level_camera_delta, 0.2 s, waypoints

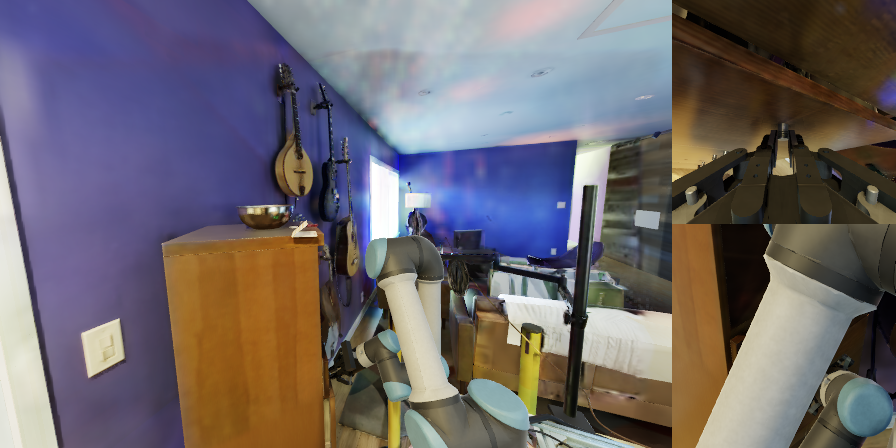R -35 675 850, -72 63 29, -17 -57 80, 12. Camera 707, 0 12 99, 100 3 0

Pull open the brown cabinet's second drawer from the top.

R516500503500500500488
